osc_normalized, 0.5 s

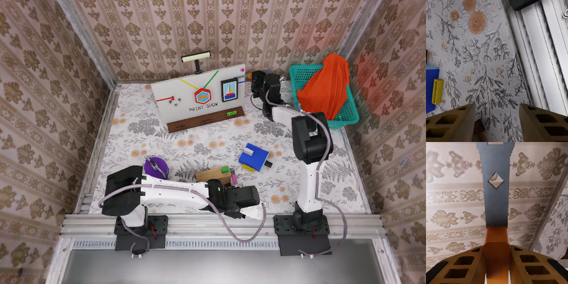R 603 -154 184, 95 25 -20, -19 -6 -98, 18. L 64 -89 92, 21 -44 -87, -90 26 -35, 38. Camera -165 4 949, 49 2 -87, 0 -100 -3

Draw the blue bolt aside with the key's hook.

[-0.064, 0.230, -0.004, 0.009, 0.000, 0.012, 0.91, 0.000, 0.000, 0.000, 0.000, 0.000, 0.000, 0.17]
